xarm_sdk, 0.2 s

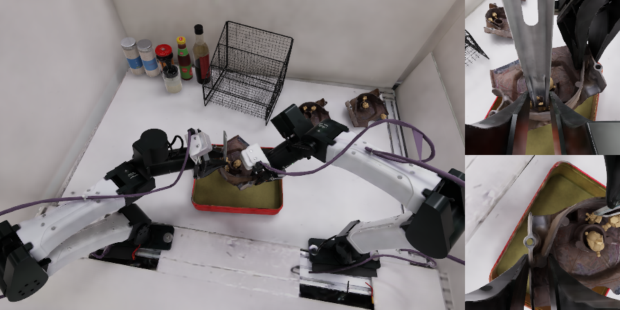R 142 -23 167, -32 70 -64, 85 52 14, 23. L 178 70 202, 37 -92 -16, -93 -36 -8, 21. Camera -171 22 826, 50 3 -86, 8 -100 2
right.set_servo_cartesian([141.7, -22.8, 167.2, 167.8, -48.9, 130.7])
right.set_gripper_position(213)
left.set_servo_cartesian([178.3, 69.5, 202.4, -153.5, -80.0, -95.0])
left.set_gripper_position(197)

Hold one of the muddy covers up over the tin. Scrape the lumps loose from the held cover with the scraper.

right.set_servo_cartesian([141.0, -21.7, 169.1, 167.0, -49.1, 132.0])
right.set_gripper_position(0)
left.set_servo_cartesian([184.7, 68.3, 211.9, -135.3, -78.9, -115.9])
left.set_gripper_position(0)
